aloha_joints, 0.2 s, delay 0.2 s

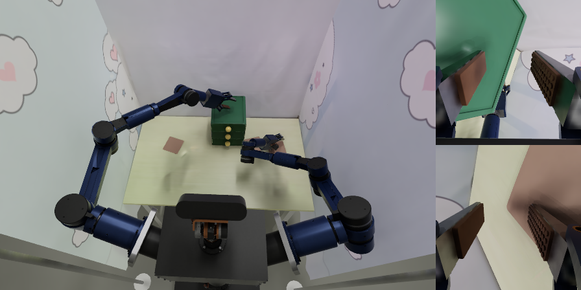R joints 156 -90 44 36 -84 37, 616 -342 33, 46 -62 -64, -37 51 -77, 45. L joints -6 76 -48 -121 33 -69, 686 -48 282, 38 -66 -64, 32 -56 77, 46. Camera -187 -29 1282, 52 3 -85, 4 -100 -1
[-0.097, 1.327, -0.846, -2.105, 0.579, -1.208, 0.60, 2.726, -1.576, 0.764, 0.632, -1.465, 0.646, 0.60]

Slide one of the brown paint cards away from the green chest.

[-0.096, 1.325, -0.855, -2.104, 0.576, -1.207, 0.60, 2.725, -1.577, 0.776, 0.638, -1.487, 0.666, 0.60]
